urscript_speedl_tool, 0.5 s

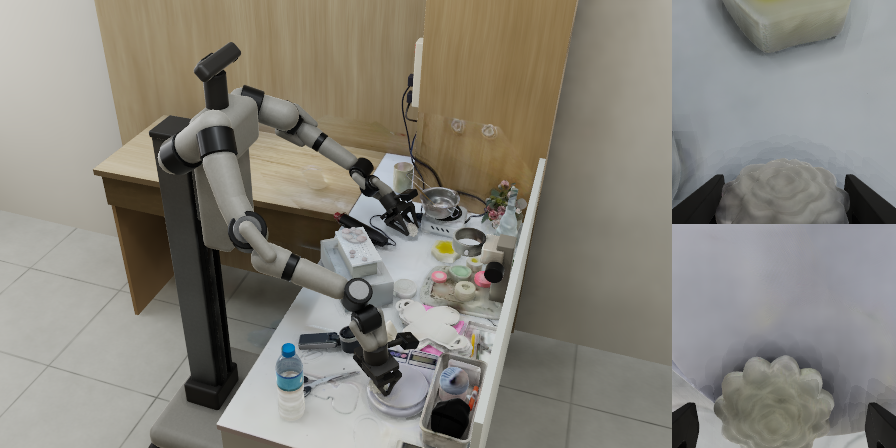R 102 1254 1163, 10 99 5, 50 -1 -87, 68. L 240 1277 1837, 59 62 -52, -67 1 -75, 47. Camera 1310, 0 56 83, 100 0 0

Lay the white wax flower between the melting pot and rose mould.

speedl(in_tool([0.001, 0.002, 0.011, 0.00, -0.02, 0.00]), a=5) # right
rq_move(104) # right
speedl(in_tool([-0.034, -0.003, 0.026, 0.00, 0.01, -0.01]), a=5) # left
rq_move(83) # left
